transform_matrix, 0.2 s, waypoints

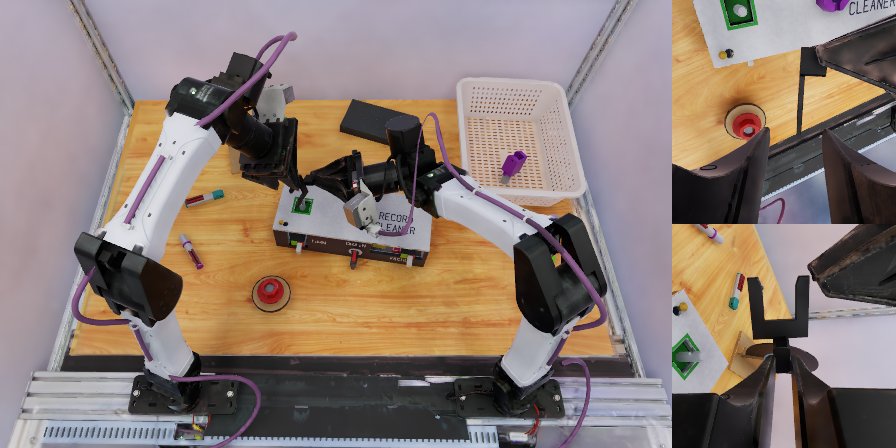R 344 56 238, -9 97 -23, 31 25 92, 12. L 319 111 274, 25 -43 -87, -25 -89 37, 40. Camera -171 17 974, 50 1 -87, 1 -100 0
right matrix: -0.946 0.311 -0.093 0.344 -0.013 0.252 0.968 0.056 0.324 0.916 -0.235 0.238; gripper: 0.012
left matrix: 0.935 -0.253 0.248 0.319 -0.126 -0.892 -0.434 0.111 0.331 0.375 -0.866 0.274; gripper: 0.040

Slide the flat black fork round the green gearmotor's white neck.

right matrix: -0.946 0.311 -0.094 0.344 -0.014 0.252 0.968 0.056 0.325 0.916 -0.234 0.239; gripper: 0.000
left matrix: 0.942 -0.276 0.190 0.307 -0.168 -0.879 -0.446 0.109 0.290 0.388 -0.875 0.265
